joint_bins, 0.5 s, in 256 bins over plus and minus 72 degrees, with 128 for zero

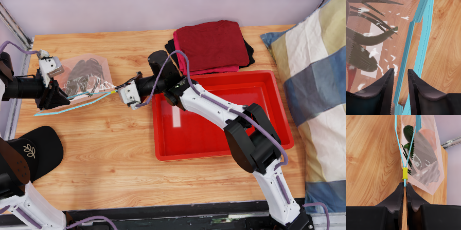R joints 38 136 105 5 -51 -65, 434 170 128, -2 96 -28, 71 21 68, 2. L joints 19 113 99 -72 49 76, 399 327 149, 28 -70 -65, -88 -46 11, 20. Camera 11 17 866, 40 -2 -92, -5 -100 0

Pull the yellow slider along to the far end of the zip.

128 128 128 128 129 128 0 107 100 97 167 79 55 59
